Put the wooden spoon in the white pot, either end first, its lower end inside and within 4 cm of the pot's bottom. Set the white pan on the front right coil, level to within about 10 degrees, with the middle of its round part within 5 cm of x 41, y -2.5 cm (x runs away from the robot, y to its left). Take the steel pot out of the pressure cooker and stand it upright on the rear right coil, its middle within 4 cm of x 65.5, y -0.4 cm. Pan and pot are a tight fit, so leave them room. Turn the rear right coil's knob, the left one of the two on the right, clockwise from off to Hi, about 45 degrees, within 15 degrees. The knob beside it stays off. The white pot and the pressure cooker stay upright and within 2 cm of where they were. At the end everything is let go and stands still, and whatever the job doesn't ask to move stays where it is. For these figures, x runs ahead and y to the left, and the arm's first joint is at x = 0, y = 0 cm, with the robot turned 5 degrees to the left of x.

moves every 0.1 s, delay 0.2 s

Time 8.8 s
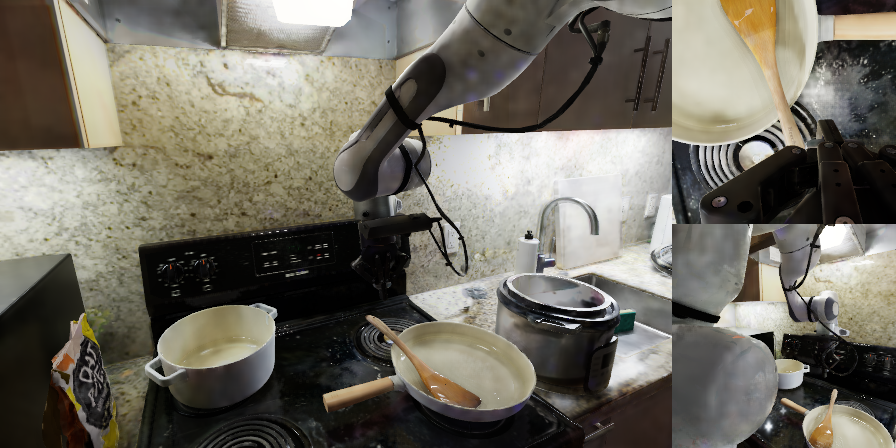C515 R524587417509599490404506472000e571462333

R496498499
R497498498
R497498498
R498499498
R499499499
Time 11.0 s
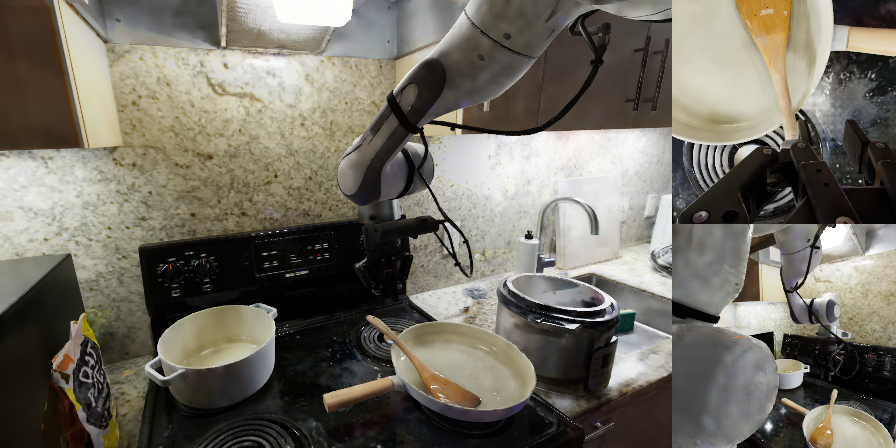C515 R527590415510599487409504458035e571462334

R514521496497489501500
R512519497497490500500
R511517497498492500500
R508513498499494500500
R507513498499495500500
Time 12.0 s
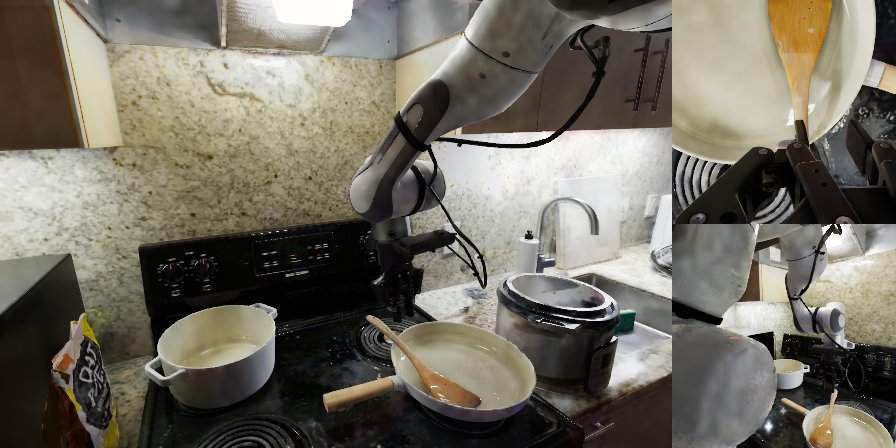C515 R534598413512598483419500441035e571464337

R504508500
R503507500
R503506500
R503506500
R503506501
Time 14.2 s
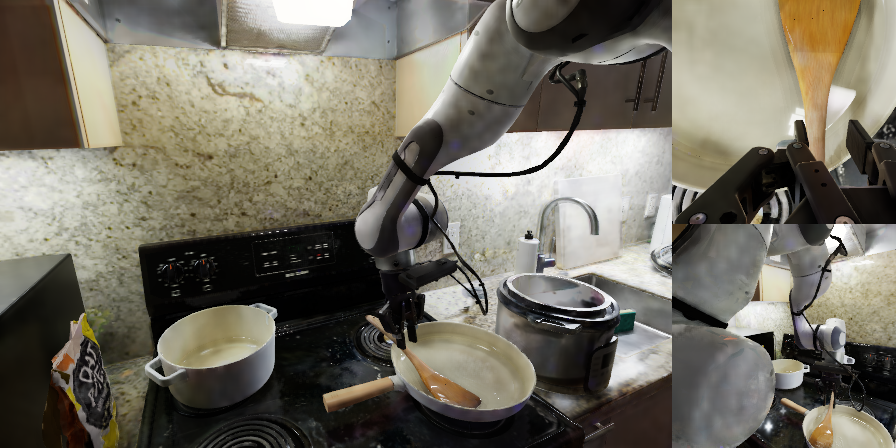C515 R536615413513598484421500438035e568470345

R500512503
R500511504
R500510504
R500509504
R499508504
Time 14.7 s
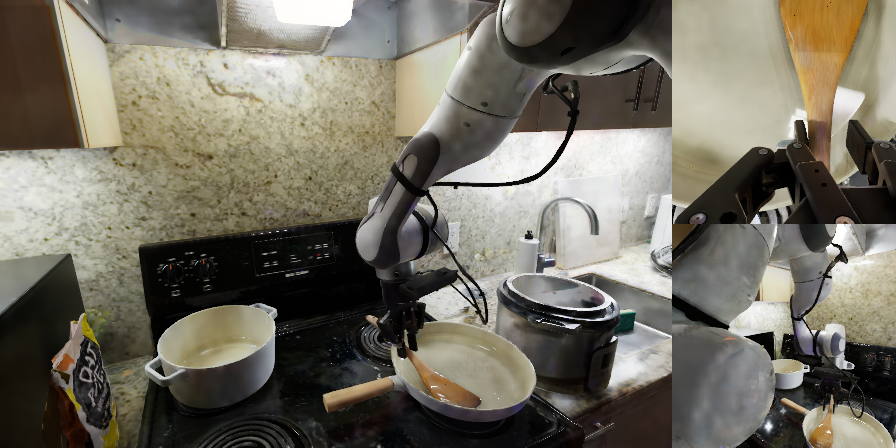C515 R536619413512598484421500438035e567473347

R499506505501500500465
R499505505501500500465
R499503504500500500468
R500502503500500500478
R500502503500500500479
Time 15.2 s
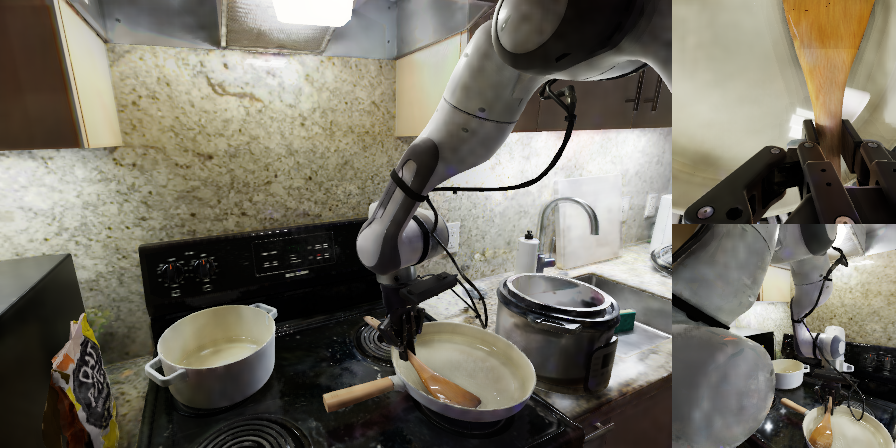C515 R536621413512598484421500438021e567474348

R500502503500500500479
R500502503500500500479
R500502503
R500502503
R499502502
R499502501
R499502500
R499502500
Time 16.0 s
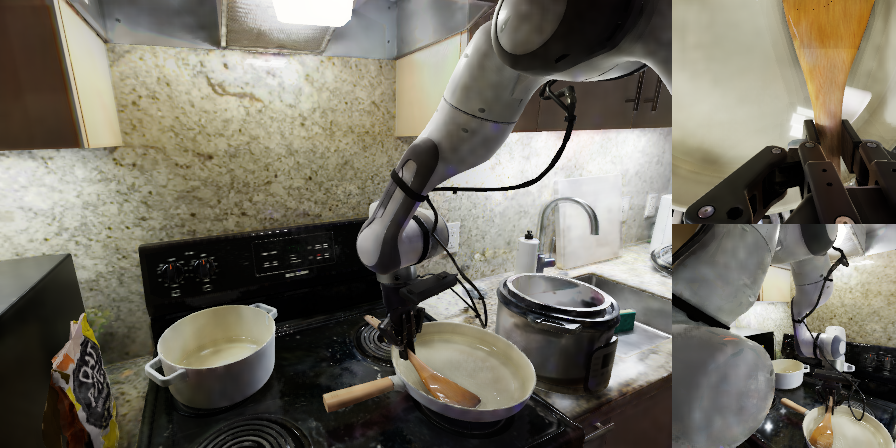C515 R536621414512598485421500438021e567474348

R499502500
R499503500499500499514
R499503500499500499508
R499504500499500499508
R500504499
hold
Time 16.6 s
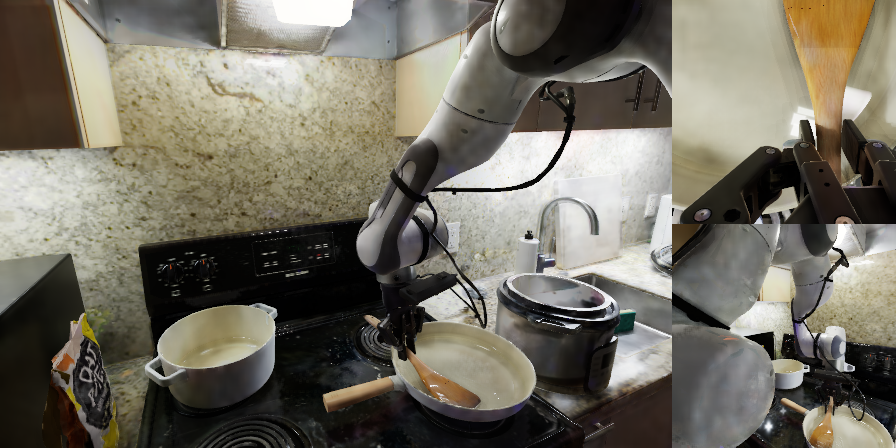C515 R536622414512598484421500438028e567474348

R499498499
R499496499
R499495499
R500495498500500500471
R501496497500500500471
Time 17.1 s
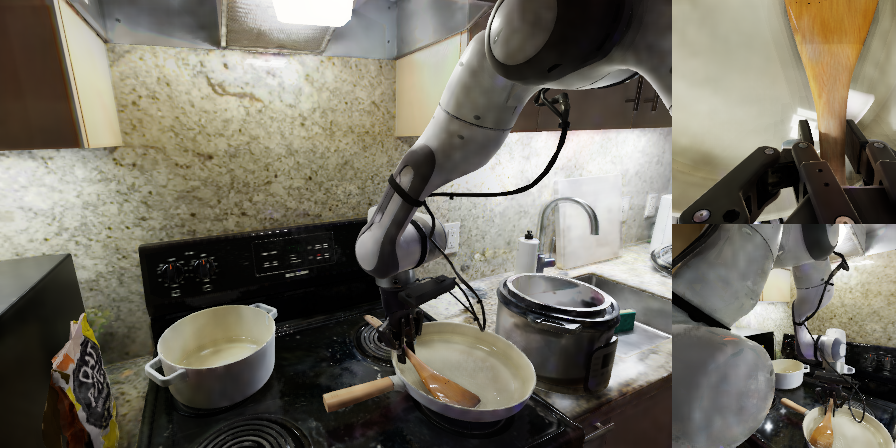C515 R536624414512598484421500438028e566476349

R501496497500500500474
R501496497500500500479
R501496497500500500480
R501496497500500500480
R501496496
R501497496
R501498496
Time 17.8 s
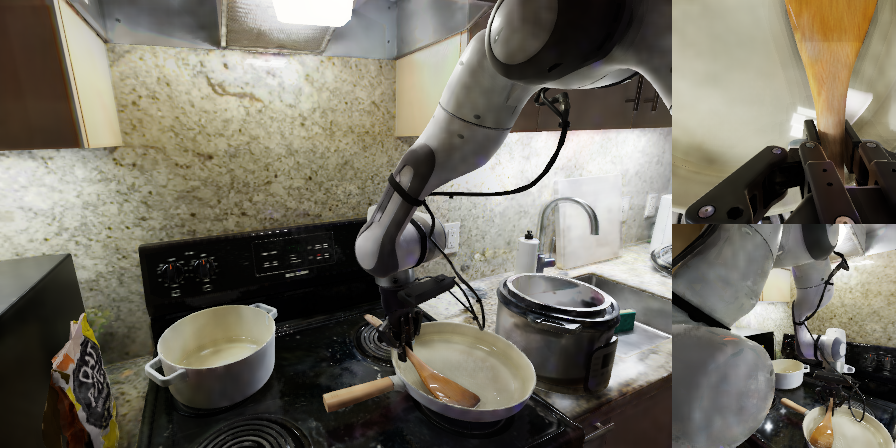C515 R535623415512598484421500438020e566475349

R501499497
R501500498
hold
hold
hold
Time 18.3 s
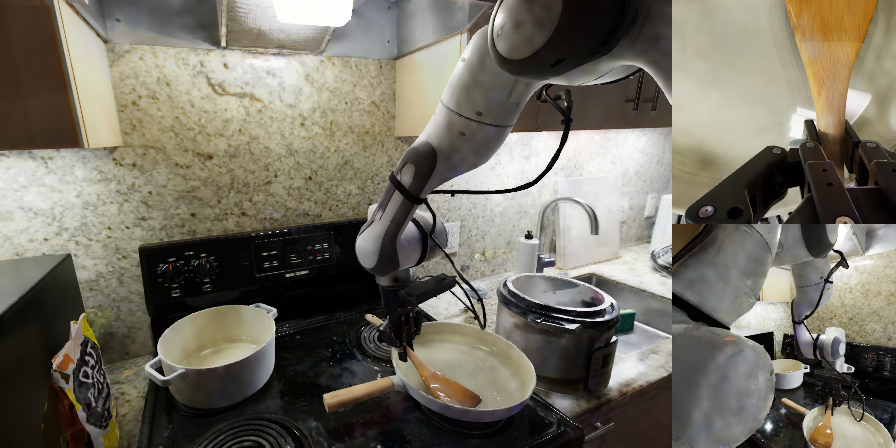C515 R536622413512598484421500438020e567474348

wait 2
R500493501
R500486501
R497471501501503500490
R494459500501506500490
R486448499502511500490
R480442498503515500490
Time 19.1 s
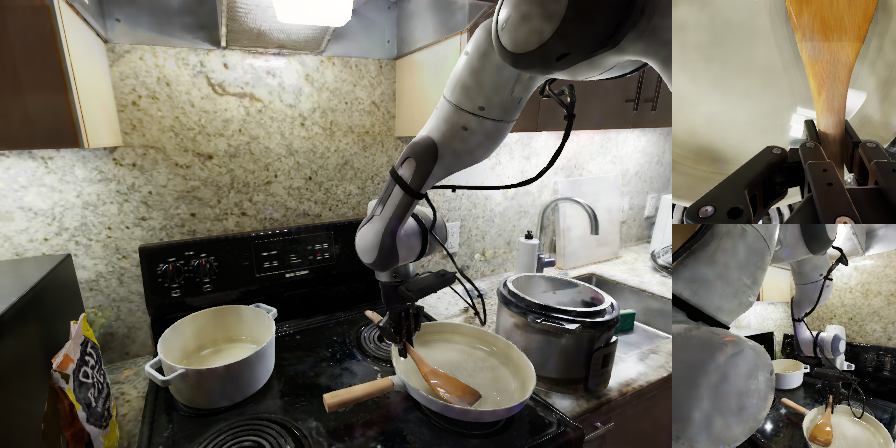C515 R535617414512598484420500440020e568472346

R474441497503520501490
R469441497503524501490
R468445497503526502490
R467449499504526502490
R468459500504527502490
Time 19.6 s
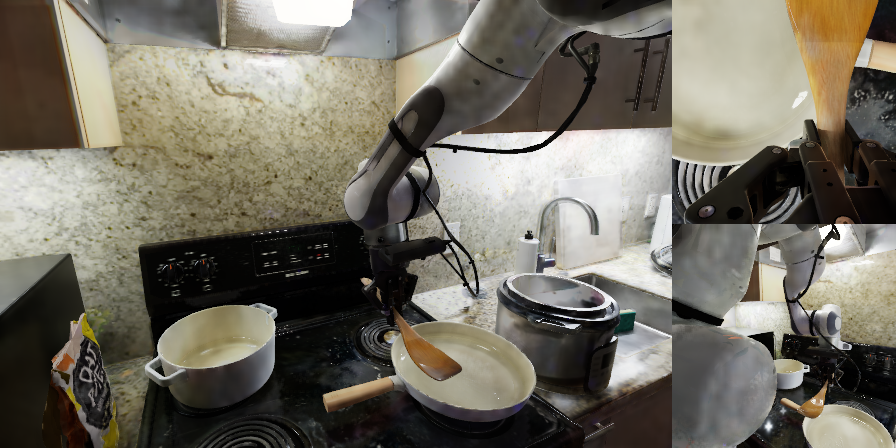C515 R527595413510599487408504460020e570464336

R469468499504527501490
R470478499503527501490
R471485498503527502490
R471488499503527502490
R472489499503527502490
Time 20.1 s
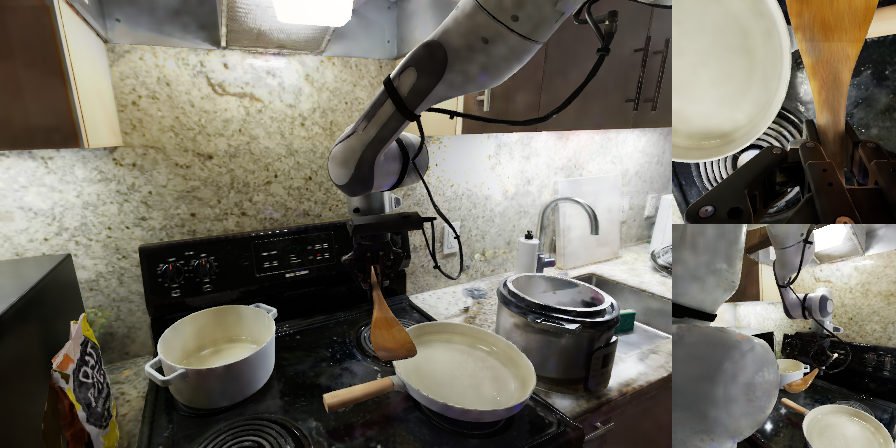C515 R517583412506599491400505492020e571460329

R471489500504527502490
R470488500504527502490
R469488501505527503490
R469488502505527503490
R468490503506527502490
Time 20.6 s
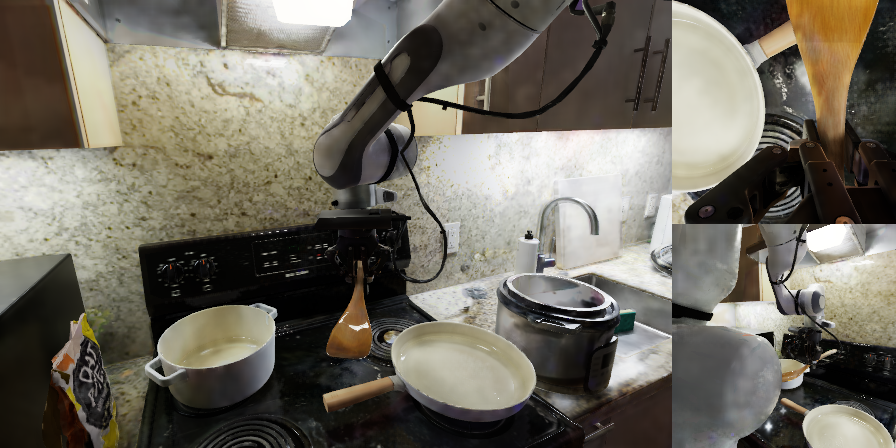C515 R508578409504600494403505526020e570459326

R467492505506527502490
R463495507506526500490
R460498510505526499490
R456503514505526498490
R453508517504526496490
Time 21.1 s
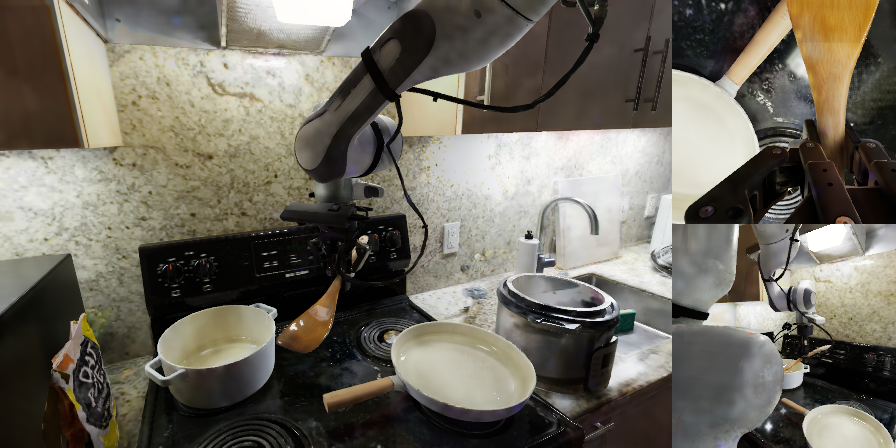C515 R497574407502600499418502557020e567459325

R452512518503526495490
R451513519503526494490
R450514519503526494490
R449513519503526494490
R450513519503525494490
